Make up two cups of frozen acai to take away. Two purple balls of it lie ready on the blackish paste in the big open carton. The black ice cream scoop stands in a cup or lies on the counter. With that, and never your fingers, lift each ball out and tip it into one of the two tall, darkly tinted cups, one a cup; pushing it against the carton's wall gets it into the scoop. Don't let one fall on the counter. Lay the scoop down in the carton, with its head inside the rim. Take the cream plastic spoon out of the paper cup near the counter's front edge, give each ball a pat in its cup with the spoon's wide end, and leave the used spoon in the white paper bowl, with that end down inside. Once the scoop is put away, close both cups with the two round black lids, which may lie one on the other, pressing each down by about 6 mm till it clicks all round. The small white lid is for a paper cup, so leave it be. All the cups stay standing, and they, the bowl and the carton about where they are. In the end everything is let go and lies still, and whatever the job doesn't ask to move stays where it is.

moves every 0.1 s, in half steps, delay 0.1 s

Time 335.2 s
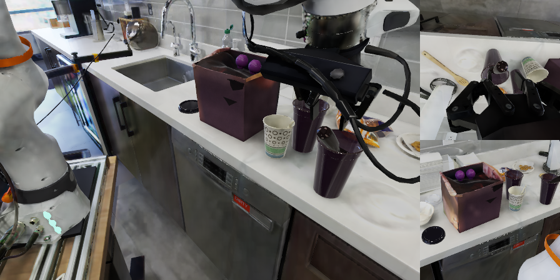C533 R553562354525594523433500574053e425469363

R522576519498508501500
R518568519
R512556518
R507534514
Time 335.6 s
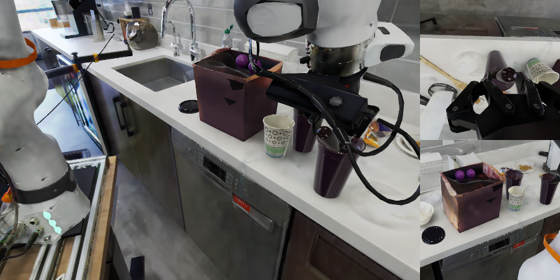C533 R556573355524595522435499576053e430471364

R503516512
R499504510
R499498510
R499498510
